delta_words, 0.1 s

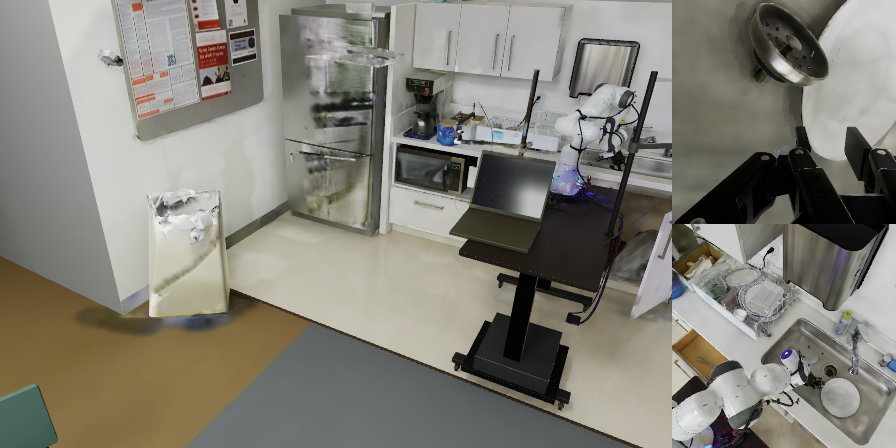R 1896 1220 3100, 57 81 -18, 82 -58 -2, 32. Camera 1180, 0 46 89, 100 0 0

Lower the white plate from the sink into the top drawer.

R right 25 down 45 near 3 tipleft 2 open 1
